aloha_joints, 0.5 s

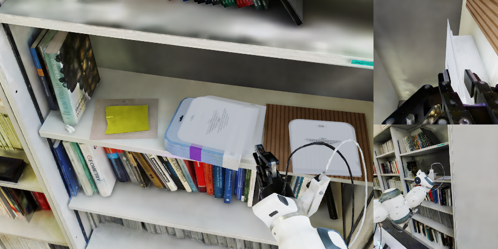R joints 89 -82 -84 -111 -127 177 -41, 697 -114 503, 95 30 0, 0 2 -100, 23. Camera -5 -4 1354, 68 7 -73, 9 -100 -1
[1.546, -1.435, -1.458, -1.933, -2.223, 3.092, -0.711, 0.27]

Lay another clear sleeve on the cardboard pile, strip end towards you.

[1.554, -1.402, -1.477, -1.912, -2.236, 3.114, -0.689, 0.28]
